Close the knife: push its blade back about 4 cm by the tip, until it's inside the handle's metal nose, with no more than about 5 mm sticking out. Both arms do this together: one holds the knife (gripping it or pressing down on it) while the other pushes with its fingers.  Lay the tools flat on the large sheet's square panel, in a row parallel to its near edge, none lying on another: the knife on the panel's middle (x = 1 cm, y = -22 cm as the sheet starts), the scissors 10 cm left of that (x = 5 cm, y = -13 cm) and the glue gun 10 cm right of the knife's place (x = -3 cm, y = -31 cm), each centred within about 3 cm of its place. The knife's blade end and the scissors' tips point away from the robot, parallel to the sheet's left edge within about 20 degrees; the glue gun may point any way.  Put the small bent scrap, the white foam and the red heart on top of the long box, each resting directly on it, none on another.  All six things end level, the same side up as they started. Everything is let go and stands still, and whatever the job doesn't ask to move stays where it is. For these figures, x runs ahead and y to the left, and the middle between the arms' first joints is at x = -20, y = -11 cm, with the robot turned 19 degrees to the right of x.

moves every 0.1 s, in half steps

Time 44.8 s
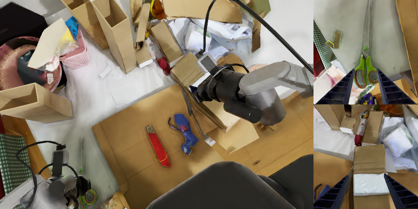C579 R536718314460581543573500568074e612617290 L442733231499599514599500514049e410624183

R436504542482498482483
R437506543484500483477
R443508546484502483485
R449516542483502481480
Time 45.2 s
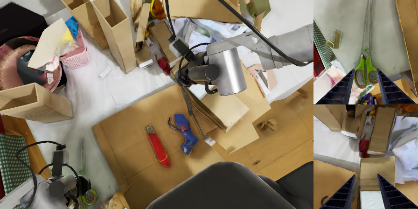C579 R523720321471591529573501569046e596618299 L442733231499599514599500514049e410624183

R451514543484502482487
R471510528492502489493
R477510525493502492491
R476516517490502489492
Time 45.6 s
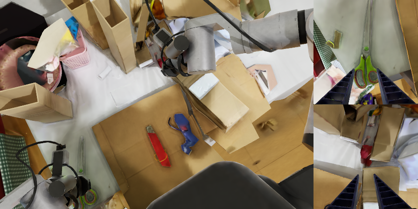C579 R517723325479595521573501569033e584619302 L442733231499599514599500514049e410624183

R471510524493502492495
R478508518494502493500
R484508515494502493500
R486508511495500496500
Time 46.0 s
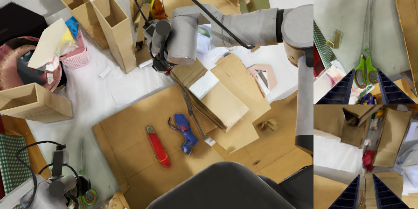C579 R512725328485598516573500568029e574623303 L442733231499599514599500514049e410624183

R490506511497502496500
R490508506497502496500
R491508505495500497500
R491510505
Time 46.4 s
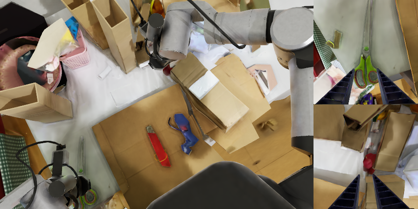C579 R510727330487598514573500568029e570625303 L442733231499599514599500514049e410624183

R495508506497502496500
R498504499
hold
hold
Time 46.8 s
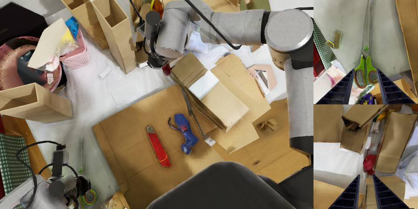C579 R509727330488598513573500568029e568627302 L442733231499599514599500514049e410624183

hold
R498522504
R495544506500498500500
R496550505
R497542505
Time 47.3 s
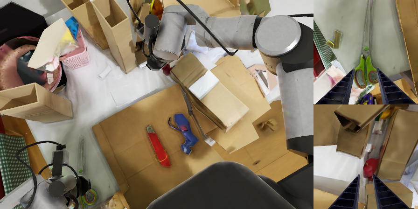C579 R508734331488598512573500569029e565631302 L442733231499599514599500514049e410624183

R500534504
R498528504
R499522502
R499516502
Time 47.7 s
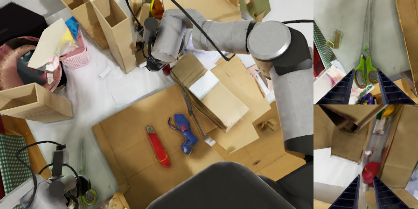C579 R508740332488599513573500569029e563635301 L442733231499599514599500514049e410624183

R499510502500498500472
R500504500500498500472
R499502497500500500485
R499502497499500502488
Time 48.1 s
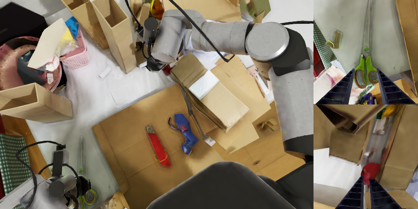C579 R508740332488599513572500569013e563635301 L442733231499599514599500514049e410624183

R500502500500500500488
R500500500500500500488
R492500489500508500490
R485500480500516500490
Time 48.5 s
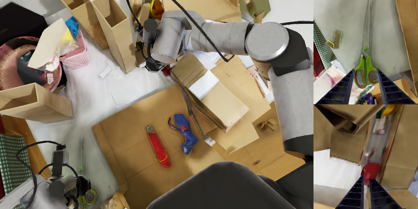C579 R507740331488598513576500565013e562635301 L442733231499599514599500514049e410624183

R478498472500518500490
R475498468500522500490
R483476479500514500490
R494454490
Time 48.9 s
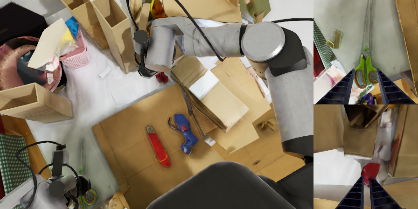C579 R503737326490598514583500556013e561633301 L442733231499599514599500514049e410624183

R497434501
R494426499
R496434500
R497446501
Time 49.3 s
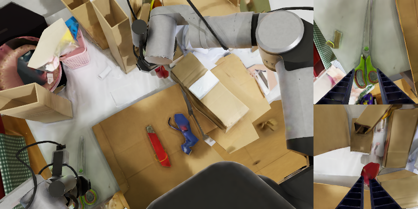C579 R503724326490598514583500556013e563626302 L442733231499599514599500514049e410624183

R498472499
R497490501
hold
hold
R525498499
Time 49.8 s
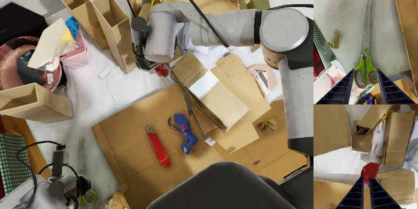C579 R503722326490598515583500556012e564624302 L442733231499599514599500514049e410624183

R549494499499500502490
R564496500498500504490
R567500494496500505490
R567502494496500505490
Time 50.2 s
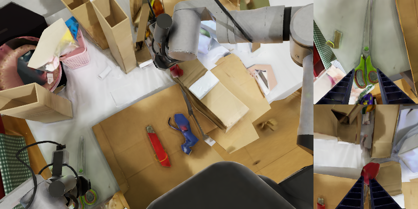C579 R515721326488598513583503556012e577621303 L442733231499599514599500514049e410624183

R565502493497500505490
R549516495
R533528496
R515528496
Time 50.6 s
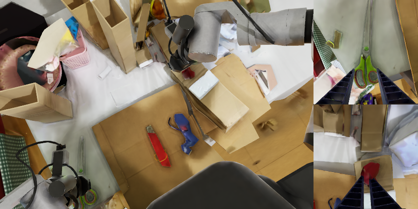C579 R525724325486598512583505555012e587621301 L442733231499599514599500514049e410624183

R507520499
R500510500499500502523
R502506501499500502523
R502502501500500500517
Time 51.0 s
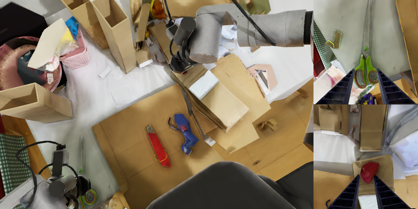C579 R526726325485598512583506556032e587622301 L442733231499599514599500514049e410624183

hold
hold
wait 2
R502478501
R500456500
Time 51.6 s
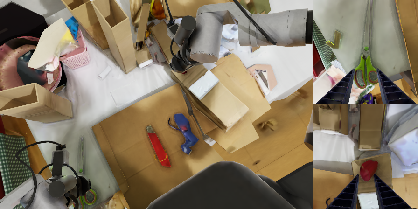C579 R527723325486598512583505555033e588620301 L442733231499599514599500514049e410624183

R503428508500500500524
R507412512499498502524
R523414531501500503516
R536422541502500501505
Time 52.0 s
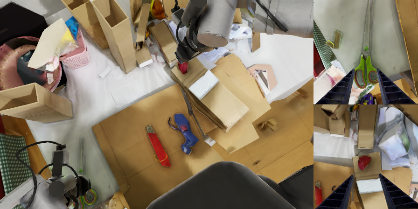C579 R529709327485598511583506556058e593614300 L442733231499599514599500514049e410624183

R544428547
R541430548
R533448538
R524462529
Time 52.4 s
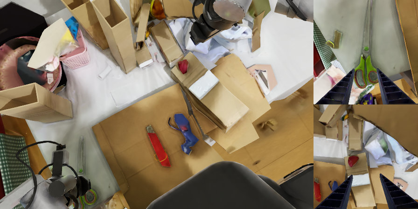C579 R539695337486598511583505556059e598609297 L442733231499599514599500514049e410624183

R511480514
R501490507
R496498498
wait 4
L499510502
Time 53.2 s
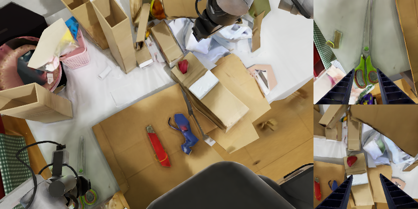C579 R540694338486598512583506556059e599608297 L442733232498599514599500514049e410624183

L501520503
L502526501500500500507
L501526498500500500507
L501526498499500502505
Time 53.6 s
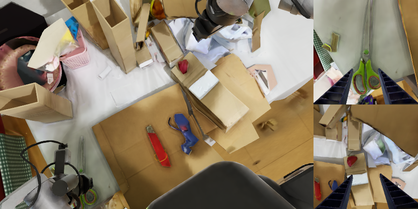C579 R540694338486598512583506556059e599608297 L442737232498599515599500513055e410627184

L501528498
L500528500
L498526499
L500520500
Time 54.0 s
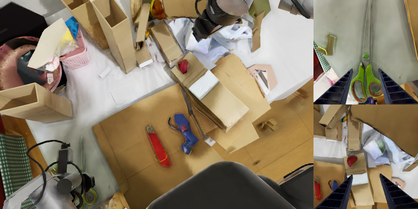C579 R540694338486598512583506556059e599608297 L442742233498599514599500513056e411630186

L501516498
L501510498498498499460
L500504496498498499460
L501502498500500500469
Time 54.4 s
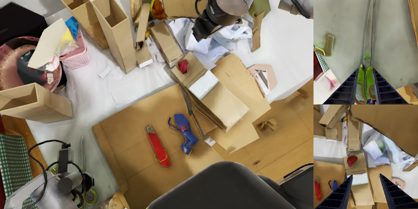C579 R540694338486598512583506556059e599608297 L442743233498599514599500514033e411631187

L501502498500500500480
L502502496501500498480
L502502496499500497480
L503490495
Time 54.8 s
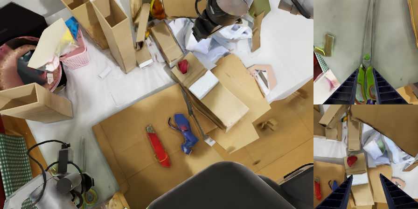C579 R540694338486598512583506556059e599608297 L442743233498599514599500514033e411631186

L500478496
L498470499
L499470502
L501470503
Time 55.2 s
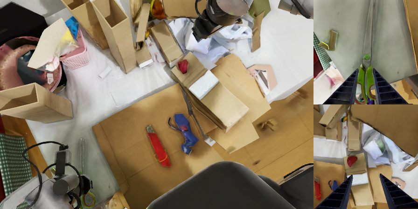C579 R540694338486598512583506556059e599608297 L442739231499599513599499514033e411628185

L501468503
L501468503
L501470503
L501482503
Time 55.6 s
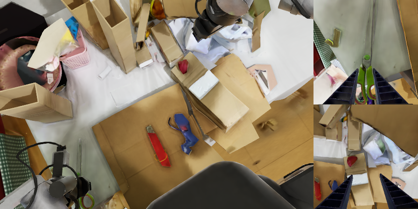C579 R540694338486598512583506556059e599608297 L442733231499599513599499514033e410624183

L500492504
L500496504
L500496504
L500498504
L497498505
L498498504
L498498504
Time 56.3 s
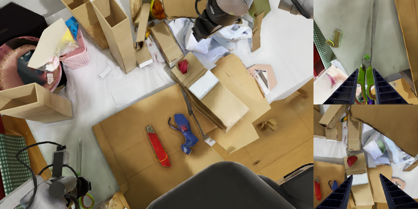C579 R540694338486598512583506556059e599608297 L442732231499599514599499514033e410624183

hold
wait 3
L504500502e500502504
L515502510500496500490e502504514
L532502517501494498490e503508530
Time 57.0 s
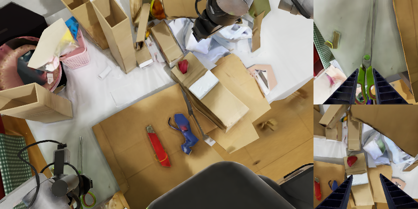C579 R540694338486598512583506556059e599608297 L443732232498599514599499516033e410624184

L547504522501492494490e507510541
L559504526499490493490e510510553
L566504529498488495490e516512565
L569502528500486496490e521510572
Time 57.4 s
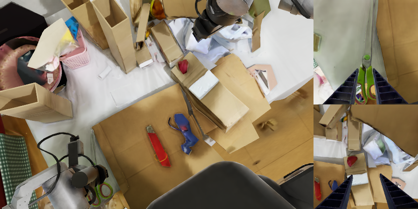C579 R540694338486598512583506556059e599608297 L457733239502599514597495526033e413626197

L571502523499486497490e527506575
L573502519496488498490e533504580
L572502516497488501490e540500579
L562502514498486504490e544496576
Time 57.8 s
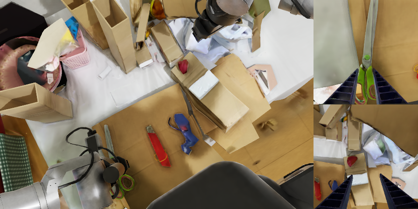C579 R540694338486598512583506556059e599608297 L472733243501599513593494537033e421627213

L556502509498488504490e547492569
L547502504498488504490e548490563
L538502500499490506490e548490554
L529502498499492506490e545490546
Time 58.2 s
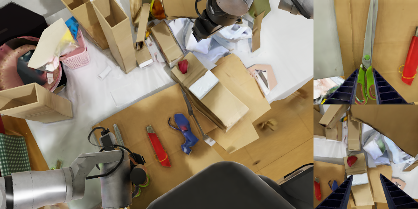C579 R540694338486598512583506556059e599608297 L482733244497599512589497545033e430625225

L521502497499492506490e538492536
L514502498500494504490e530494525
L508502497e517498515
Le508500506
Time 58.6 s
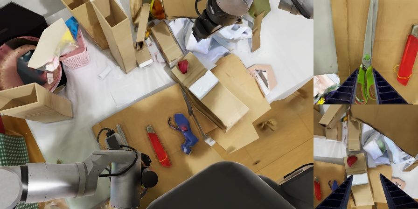C579 R540694338486598512583506556059e599608297 L485733244495599512588499548033e435624230

L499502497
L499502497
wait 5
L500512500
L500524500
L499524497e489548486
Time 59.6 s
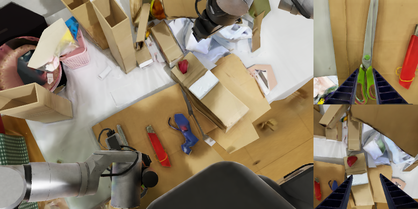C579 R540694338486598512583506556059e599608297 L485736244494599513588499548033e436626230

L499520497e484552482
L504510497500496500520
L503502499500498500520
L504500500500500500515
